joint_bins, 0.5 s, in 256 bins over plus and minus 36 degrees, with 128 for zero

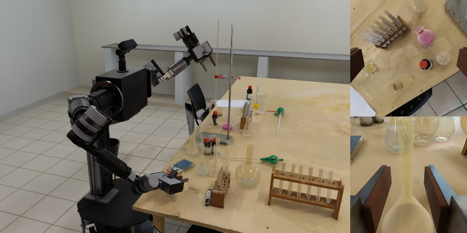R joints 1 40 -45 -84 40 -41 39, 518 -380 55, 39 88 -26, 91 -41 0, 27. L joints -41 42 -18 -115 -106 109 -31, 418 462 435, 54 0 -84, -53 -77 -35, 74. Camera 951 -1674 874, -32 88 -34, 94 35 0

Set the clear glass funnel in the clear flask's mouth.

130 129 128 127 129 130 129 0 128 128 128 128 128 128 128 255
